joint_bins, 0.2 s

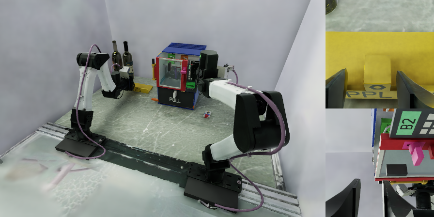R joints 30 58 42 12 15 87, 331 -124 325, 96 26 -6, -5 -7 -100, 18. L joints 3 125 45 75 3 2, 512 336 60, 100 3 -9, 3 -100 -1, 46. Camera -447 -266 627, 77 29 -58, 35 -94 0

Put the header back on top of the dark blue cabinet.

128 128 128 128 128 128 51 128 128 127 128 128 128 136
